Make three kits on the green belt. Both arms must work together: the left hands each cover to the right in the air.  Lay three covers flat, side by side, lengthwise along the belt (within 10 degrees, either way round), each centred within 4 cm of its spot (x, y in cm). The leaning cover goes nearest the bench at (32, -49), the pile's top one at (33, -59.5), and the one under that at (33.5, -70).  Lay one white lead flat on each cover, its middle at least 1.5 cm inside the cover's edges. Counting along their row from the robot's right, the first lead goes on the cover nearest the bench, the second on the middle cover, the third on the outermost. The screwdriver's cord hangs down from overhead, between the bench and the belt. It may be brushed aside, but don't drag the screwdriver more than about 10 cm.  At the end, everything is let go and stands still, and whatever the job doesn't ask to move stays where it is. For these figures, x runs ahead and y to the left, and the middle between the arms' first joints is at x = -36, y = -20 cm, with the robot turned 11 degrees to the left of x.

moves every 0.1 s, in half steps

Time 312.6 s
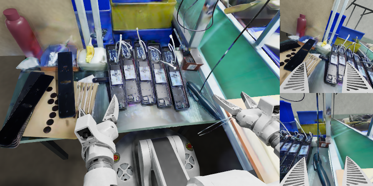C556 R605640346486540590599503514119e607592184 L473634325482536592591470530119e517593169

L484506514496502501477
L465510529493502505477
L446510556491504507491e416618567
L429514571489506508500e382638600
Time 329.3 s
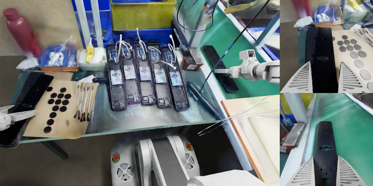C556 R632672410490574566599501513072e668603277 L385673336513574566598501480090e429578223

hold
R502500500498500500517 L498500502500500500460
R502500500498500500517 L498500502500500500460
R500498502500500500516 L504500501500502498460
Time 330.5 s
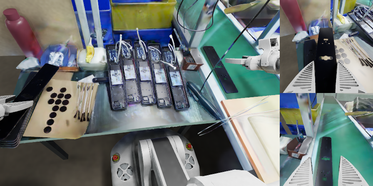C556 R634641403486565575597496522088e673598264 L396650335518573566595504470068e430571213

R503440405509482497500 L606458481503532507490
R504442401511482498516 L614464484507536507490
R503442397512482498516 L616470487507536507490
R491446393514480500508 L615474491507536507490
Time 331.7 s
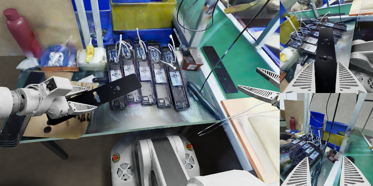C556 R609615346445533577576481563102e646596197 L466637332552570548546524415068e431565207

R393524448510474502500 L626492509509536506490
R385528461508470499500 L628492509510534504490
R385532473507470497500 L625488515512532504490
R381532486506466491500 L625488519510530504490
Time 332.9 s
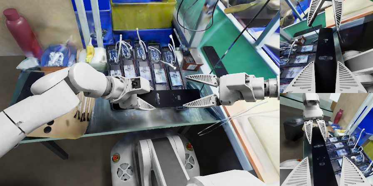C556 R554630340423556531513467594102e670603250 L523642337564570531510533406068e426561240

R481494517507476469500 L556450544512506500490e499570544
R490492514506482475500 L533450536512504500490e502550525
R497492516507488481500 L509472518506502499490
R500494512506494491500e500482538 L503490505
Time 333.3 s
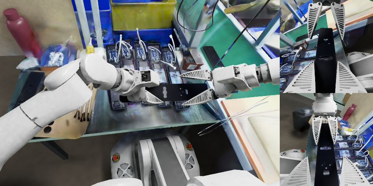C556 R551630341430568522494464593102e675591273 L530636342565569532507537407068e426571245

R501496508e496504513 L501494504e502512498
R501496506 L499496504e500510498
L500496502
hold
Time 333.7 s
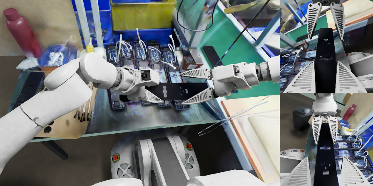C556 R551629342431568522493463593102e674591274 L530636343565569533507537407068e426573245

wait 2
R489516504
R476532510
R471530516 Le505530497
R470522519e477536527 Le505536495
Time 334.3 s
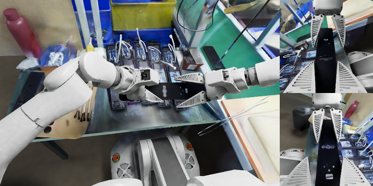C556 R547638343432570521493465593102e674590278 L530636343565569533506538408068e427575245

R481504517504498501460e477544515 L504502499
R486484512503500505460
R497492506502500502460
R498496500500500500460
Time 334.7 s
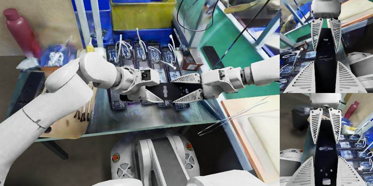C556 R545637344431569522493463593074e672594279 L530636343565568532507538408068e427576245

R498496500500500500460
R498496500500500502460
hold
hold
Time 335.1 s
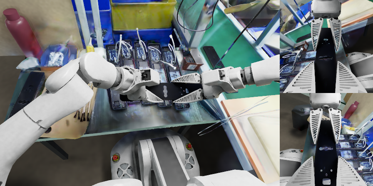C556 R545637344431569522493464593074e672594279 L530636343565568532507537408068e427577245

L498502500502498500533
L498502502502498500533
L500502500500500500529
L500500500500500500506
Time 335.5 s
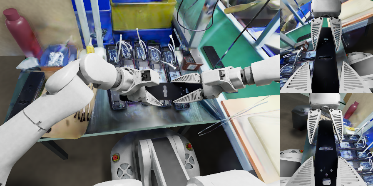C556 R545637344431569522493464593074e672594279 L530636343565568533507538408099e427577244

hold
hold
hold
R517498483499506504490 L495480491
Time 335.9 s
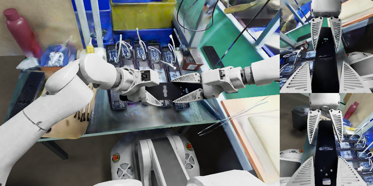C556 R545637344430568522493463593074e672594279 L530636343565568533507538408099e427577244

R534496463498512510490 L490464484
R560510417490516514490e496554313 L471474477494496499500e502506466
R584508398489522516490e474556252 L451482480492490497500e504518452
R604498400489528518490e451524218 L432494483491484494500
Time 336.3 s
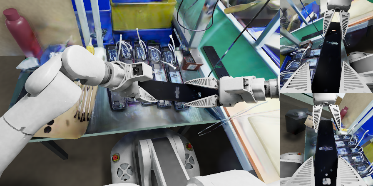C556 R558630336427560533509461591074e669601245 L521627341563568537512538408099e427577236

R615492403489530516490e424480214 L420506483487480494500
R617488416491528515490 L409514485487476494500
R615480432496528513490 L403514488489472492500
R620476447498528512490 L401516486489472492500e513500431
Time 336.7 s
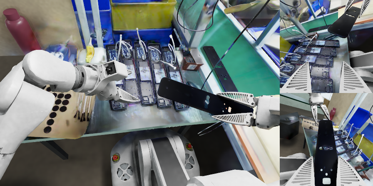C556 R582625321429554545529464589074e652594200 L501626340559568544530533410099e430581222

R621474455498528512490 L401518488489472494500e510486439
R625474468498528510490e429428424 L405522484487474494491
R626474474501526508490e454428446 L403518486489472492491
R629480481501526506490 L396516491491470494500
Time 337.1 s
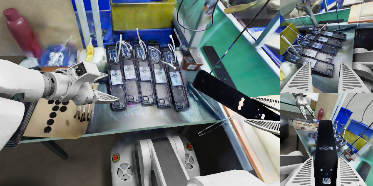C556 R607619316435549558547466581074e638582185 L480628339551569551548526416090e432580212

R630480489499528508490 L396518491491470494500e509478459
R629482505499528508490e504470490 L396518493493470495500e504468462
R625486515501528506490e518474499 L403526488491472494500
R623492530499528506490 L402522490491472492500
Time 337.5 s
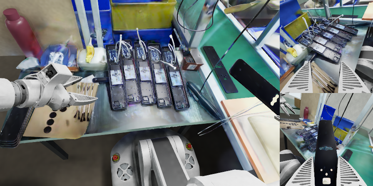C556 R634615317446545571565469569074e638577183 L458631338542570558566520427090e433577206

R618494544499528506490 L400518494493470493500
R609502565497528506490 L398520493493470495500e503482482
R600506581497528508490 L393522495495468495500e500476486
R581516597495526507490 L400528492493470493500
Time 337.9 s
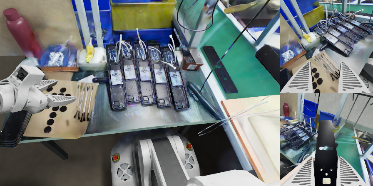C556 R657615331460545580579473555074e648579189 L437635337531571563581515443090e434575203

R568522606493526507490 L400526492493470493500
R546528615493524507490 L399522496495470493500
R533534619491522507490 L401522500497470493500
R514540622489520506490 L403528500497470493500
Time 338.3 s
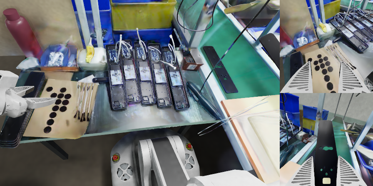C556 R668621355474547584589479540074e662583203 L416640336520572566592510461090e434575204

R504544624489518506490 L405530501495470493500e493496517
R492548622487516508490 L406534503497470493500e490498523
R486548623487516506490 L406538503497472493500
R478552622485514506490 L410544503497472491500
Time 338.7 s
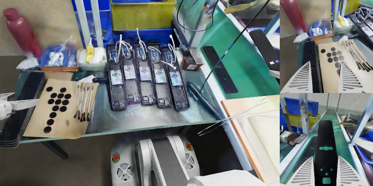C556 R669630376482553583595487529074e673587222 L399647336510574567597506479090e432575208

R472552619485514506490 L412546508499472492500
R471556617483514503490 L425548510499476494500
R469558614483512503490 L435548512501478496500
R469564604481512505490e505486645 L455546515503486496500
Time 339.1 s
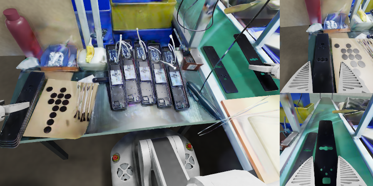C556 R662650399488566574598497518074e678588253 L382660336501575566600501497090e431579215

R472566597479512505490e497470643 L473544514503490496500
R482550574486508502490 L486536512
R496526562494504497490 L499532508
R498526536 L501518504
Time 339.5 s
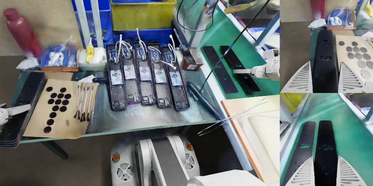C556 R658668407490576565599502513074e678582272 L379668338499575567600500501090e431581218

R506506535e491524521 L500506502
R498496524e491536507 L502500502
R494494511
R499494504
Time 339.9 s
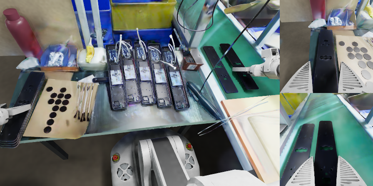C556 R658668411491574567599501513074e677585274 L379668338499574567600500501090e431582218

hold
hold
hold
hold
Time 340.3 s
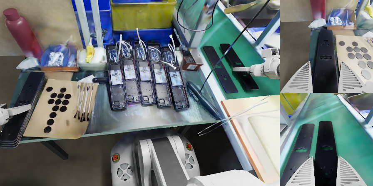C556 R658668411491574567599501513074e677585274 L379668338499574567600500501090e431582218

hold
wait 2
R500502500 L500504502
R500506500 L497508504
R500508500e488534500 L495508505
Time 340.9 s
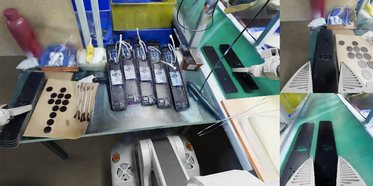C556 R659669411491574567599500513074e676586274 L380670338500574567600500501090e431582219

R500506502e484544499 L495506505500502500500
R492504501 L495502505
R491504503 L495502503
R495502503e486530502 L498506502
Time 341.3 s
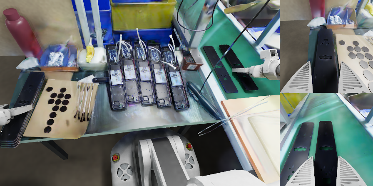C556 R659670411491574567599500513074e675591274 L379671339500574567600499500090e430582220

R498506502e484538501 L498508500
R492506501 L496510497
R494504501 L494512497
R498502502 L494512497
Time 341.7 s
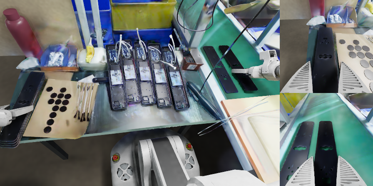C556 R658671411491574567599500513074e673596273 L380673339501574567600499500090e430583221

R498504502e487524504 L494510499
R498506502e485528504 L494510499
R494506501 L494504499
R496504501 L496502497
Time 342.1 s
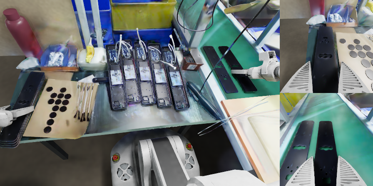C556 R658673411491574567599500513074e671599273 L380674339501574567600499500090e431584221

R498504502 L496502497
R498506502 L496500497
R497506504e489514504 L494500497
R498508502e489516504 L494500497
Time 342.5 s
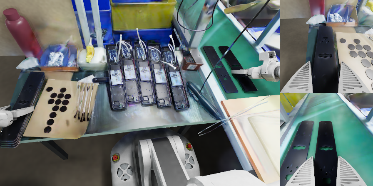C556 R659673411491574567599500513074e671599273 L380674339501574567600499500090e431584221

R500500500 L500500500
R500500500500500500490
hold
R498506498
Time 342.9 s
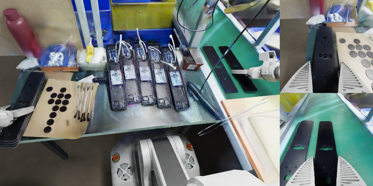C556 R659673411492574567599499513074e670601273 L380674339500574567600500500090e431584221

hold
hold
R498502500500500500516 L498500498500500500460
R498502500500500500516 L498500500500500500460
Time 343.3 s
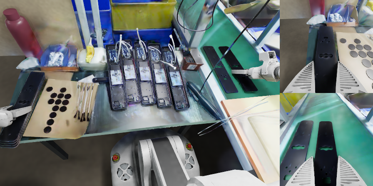C556 R659673411492574567599499513080e670601273 L379674339500574567600500500070e431584221

R498502500500500500515 L500502500500500498460
L502500500500500500460
L502500500500500500460
hold
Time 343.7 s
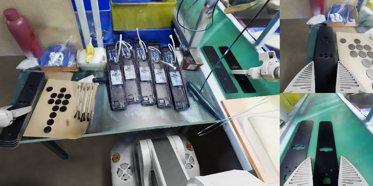C556 R659673411492574567599499513088e670601273 L379674339500574567600500500070e431584221

hold
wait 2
R500478500 L500480500
R500456500 L500460500
R497436483504496499500 L510436502500504500490
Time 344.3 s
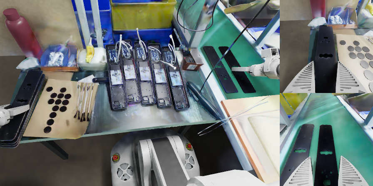C556 R659665412491572569599499513088e671599272 L379669339500574567600499500070e431582219

R491430466507492497500 L521428497500506502490
R486434439507488495500e513496433 L550426492501516504490
R482426424509484495500e507506418 L577432486501526504490
R482432412509484497500 L595448479501532506490
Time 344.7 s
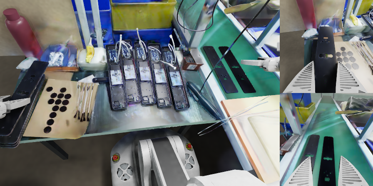C556 R656643404487564575597494522088e673598260 L390652338507573568599502487070e431577212

R481436408509484497500 L601458478501534508490
R477438405511484498516 L606466481503538509490
R474440402512482498516 L606470483503538509490
R466444401514482500508 L606474485505538507490
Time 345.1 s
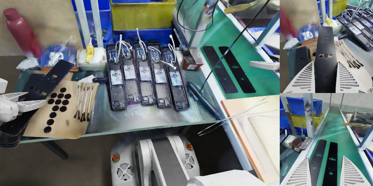C556 R651626386478556580594490533102e672598240 L411645334521572566592508462070e433575205

R458444400514482500500 L607478487505540507490
R450452398514480500500 L607480489505538509490
R443458401516478503500 L609480492507538509490
R433470404516478503500 L610482494507540509490e499476492
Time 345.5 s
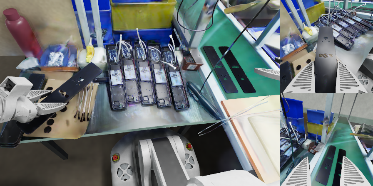C556 R638615367464546581587486547103e664598218 L433641332535571561578514439070e434573202

R426478407516480503500 L610484496507538507490e494470499
R415490413515480505500 L618486497507540507490
R410500420515478505500 L618486499509540508490
R404506431513478504500 L622490500509540508490
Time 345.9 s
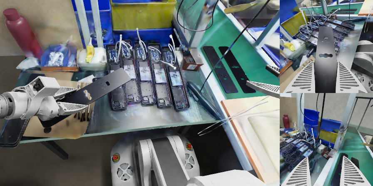C556 R619614350450535579579482559103e649597200 L456638332547570553558521421070e433569204

R399512439512478502500 L619492503509538508490e485474528
R393520448510476502500 L621492506509536506490e484468536
R392526456508476501500 L625494504507536505490
R388530467507474497500 L624494508509536506490
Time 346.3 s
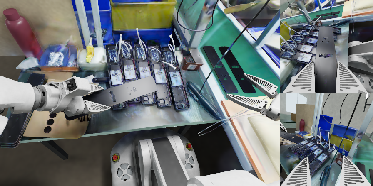C556 R596619340436530571568478570103e642596195 L480638333556570544536528411070e430564211

R385532475505472495500 L624490512510534504490
R382530489504468490500 L623490516510530504490
R383530499502466486500 L622492520510528504490
R395528509499466480500 L622492520510526504490
